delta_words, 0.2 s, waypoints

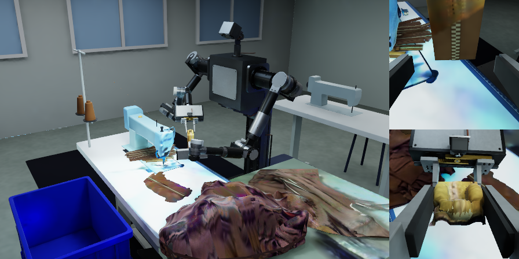R -22 622 1688, 6 51 -86, -100 0 -7, 31. L -19 715 1637, -5 30 95, 100 -5 7, 55. Camera 869, 0 34 94, 100 0 0

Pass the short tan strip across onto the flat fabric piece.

R right 2 down 2 away 1 tipaway 0 close 31 L left 1 up 5 away 14 tipright 1 close 1
